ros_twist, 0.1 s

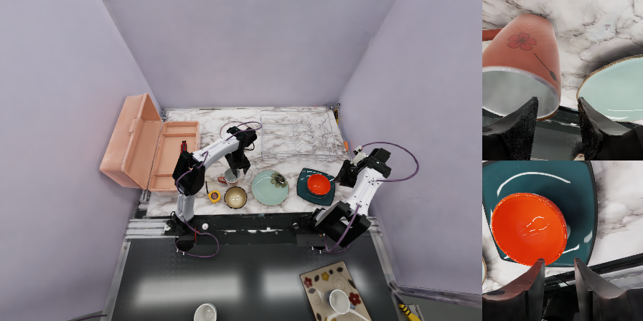R 174 -405 146, 42 2 -91, -38 -90 -20, 28. L 240 48 106, -4 4 -100, 38 -92 -5, 41. Camera -167 41 950, 49 0 -87, -1 -100 0

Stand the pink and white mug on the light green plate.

right_twist: {linear: {x: 0.000, y: 0.000, z: 0.000}, angular: {x: 0.00, y: 0.00, z: 0.00}}
right_gripper: {position: 0.029}
left_twist: {linear: {x: 0.003, y: 0.000, z: -0.024}, angular: {x: 0.00, y: 0.00, z: 0.00}}
left_gripper: {position: 0.042}
